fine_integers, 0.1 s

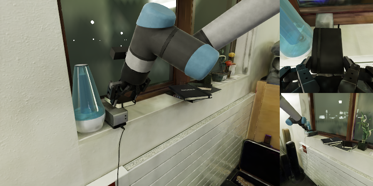R 672 459 105, 57 -3 -82, -5 -100 0, 66. Camera 239 743 288, 74 -60 -30, -64 -77 -2
67221,45932,10549,29822,-759,9323,6551

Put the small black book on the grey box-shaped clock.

68962,46217,8984,29822,-770,9354,2553
